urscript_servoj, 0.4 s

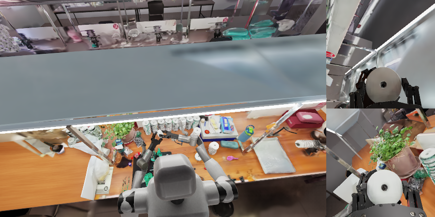R joints 16 22 -24 -93 55 32 36, 460 38 289, 34 94 1, 76 -27 -59, 66. L joints 12 9 9 -101 -131 32 -3, 456 59 278, 77 -57 30, 9 56 82, 71. Camera -80 50 1267, 63 -4 -77, -9 -100 -3
servoj([0.2714, 0.3807, -0.4238, -1.6221, 0.9574, 0.5638, 0.6218]) # right
rq_move(21) # right
servoj([0.2059, 0.1588, 0.1577, -1.7654, -2.2804, 0.5638, -0.0514]) # left
rq_move(4) # left

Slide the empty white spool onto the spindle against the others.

servoj([0.2695, 0.3805, -0.4254, -1.6222, 0.9560, 0.5618, 0.6218]) # right
rq_move(58) # right
servoj([0.2019, 0.1561, 0.1591, -1.7649, -2.2791, 0.5603, -0.0479]) # left
rq_move(65) # left
